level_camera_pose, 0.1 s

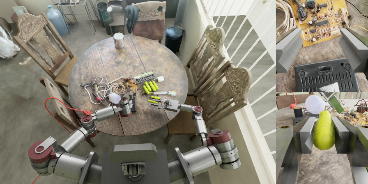R 108 1186 601, -95 16 27, 28 0 96, 21. L -87 1214 713, 6 76 65, 99 1 -10, 49. Camera 1276, -1 86 51, 100 1 0
R527797400405516527528500596021 L478804428506576565599501490049

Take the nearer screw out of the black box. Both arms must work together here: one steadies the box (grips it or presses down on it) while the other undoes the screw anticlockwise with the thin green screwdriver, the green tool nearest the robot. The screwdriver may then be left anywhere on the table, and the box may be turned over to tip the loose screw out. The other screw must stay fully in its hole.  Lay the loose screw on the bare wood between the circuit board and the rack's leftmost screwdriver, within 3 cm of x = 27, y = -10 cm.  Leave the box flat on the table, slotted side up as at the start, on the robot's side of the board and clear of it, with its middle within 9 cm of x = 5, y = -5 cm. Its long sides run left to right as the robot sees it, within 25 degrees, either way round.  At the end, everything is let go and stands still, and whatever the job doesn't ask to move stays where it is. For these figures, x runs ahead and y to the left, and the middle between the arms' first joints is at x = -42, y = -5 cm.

R527797400405517527528500596000 L477806429506577564600501490050
